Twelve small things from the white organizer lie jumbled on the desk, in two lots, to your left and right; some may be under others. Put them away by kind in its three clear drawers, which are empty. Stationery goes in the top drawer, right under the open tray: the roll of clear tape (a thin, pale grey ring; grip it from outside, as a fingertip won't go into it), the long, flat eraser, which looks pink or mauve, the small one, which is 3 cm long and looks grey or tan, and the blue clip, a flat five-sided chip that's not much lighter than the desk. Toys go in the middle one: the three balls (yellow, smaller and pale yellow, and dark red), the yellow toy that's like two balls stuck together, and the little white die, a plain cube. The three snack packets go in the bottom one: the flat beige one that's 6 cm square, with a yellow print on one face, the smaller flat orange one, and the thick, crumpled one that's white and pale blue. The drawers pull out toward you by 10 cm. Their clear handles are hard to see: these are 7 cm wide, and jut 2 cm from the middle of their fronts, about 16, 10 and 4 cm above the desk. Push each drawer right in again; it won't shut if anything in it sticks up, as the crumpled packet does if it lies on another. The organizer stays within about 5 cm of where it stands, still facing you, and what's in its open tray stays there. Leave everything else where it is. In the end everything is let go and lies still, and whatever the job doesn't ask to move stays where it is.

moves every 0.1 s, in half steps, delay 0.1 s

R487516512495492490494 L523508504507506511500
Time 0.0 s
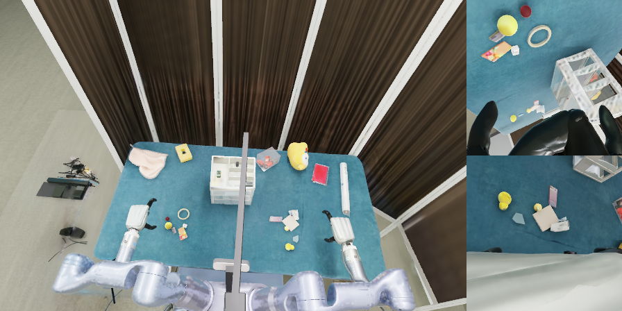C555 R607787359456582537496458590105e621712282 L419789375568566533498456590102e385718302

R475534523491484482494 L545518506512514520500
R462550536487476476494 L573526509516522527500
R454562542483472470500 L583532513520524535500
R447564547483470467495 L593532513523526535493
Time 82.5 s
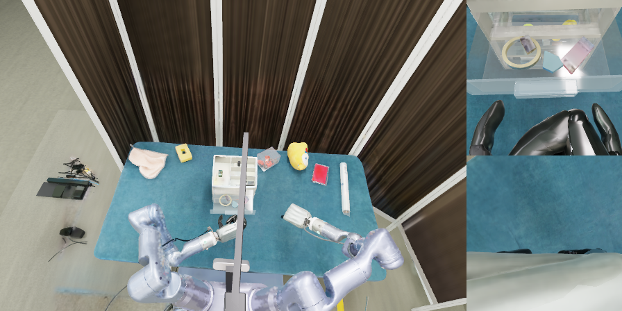C555 R574798369499600500416499554030e615699307 L505793372504569572600500494090e431729349

hold
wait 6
L501500511
L502500525
L504498542
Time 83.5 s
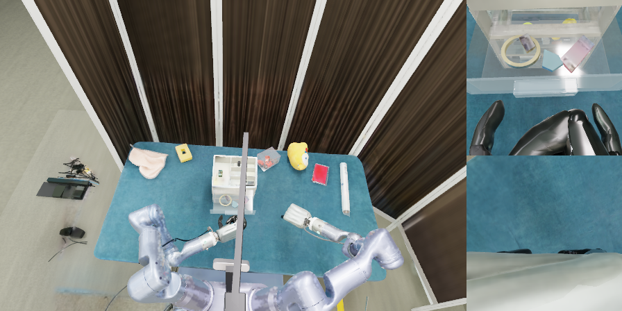C555 R574798369499600500416499554030e615699307 L505793373504570572600500494090e431729349

L503496549
L503496558
L504498561
L503496568
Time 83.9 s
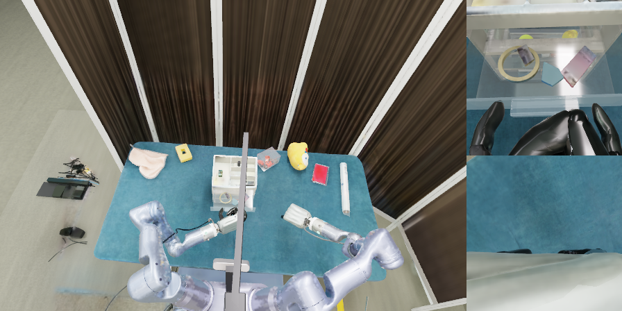C555 R574798369499600500416499554030e615699307 L506793383504570571600500494090e433726350

L506496570
L506494568
L505496559
L504496548
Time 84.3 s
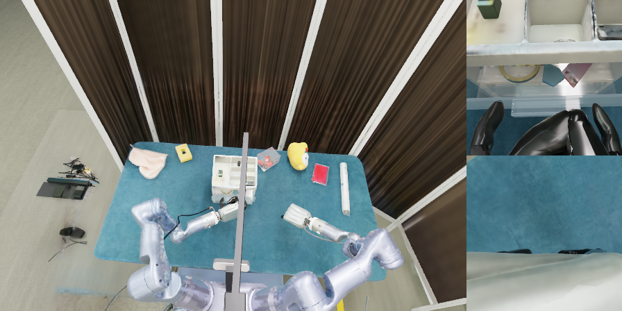C555 R574798369499600500416499554030e615699307 L506793396504570571600500495090e435723352

L505496538
L506498524
L506498518
L505498510
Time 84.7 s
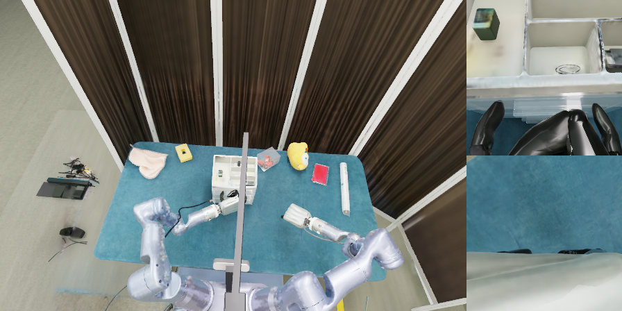C555 R574798369499600500416499554030e615699307 L506793403504569572600500494090e436723352

L503498505
L501498483
L498496465
L481494442497498497500
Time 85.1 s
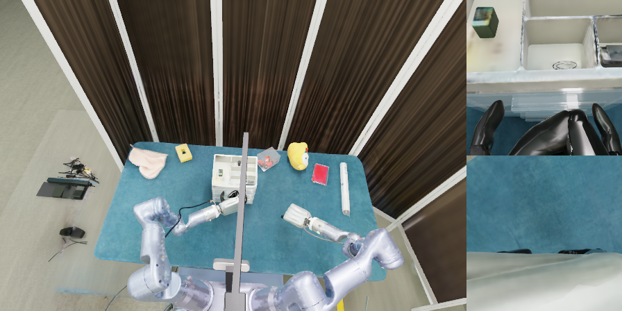C555 R574798369499600500416499554030e615699307 L507793401504569572600501494090e436723352

L466490429
L452490430486496498500
L444486439474494496500
L445484466464490496500
